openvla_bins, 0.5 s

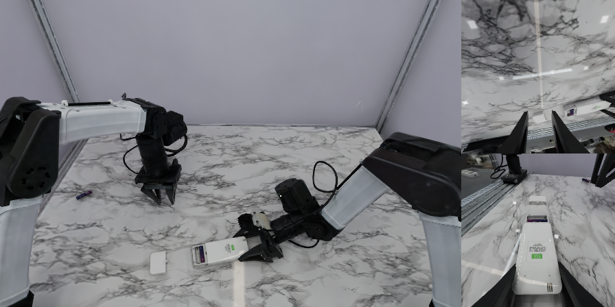R 26 234 691, -88 45 16, -19 -64 74, 54. L -170 121 731, 9 85 51, 99 -4 -12, 32. Camera 638, 1 -76 -65

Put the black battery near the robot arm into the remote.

128 128 128 128 128 128 36 86 112 145 139 154 140 85
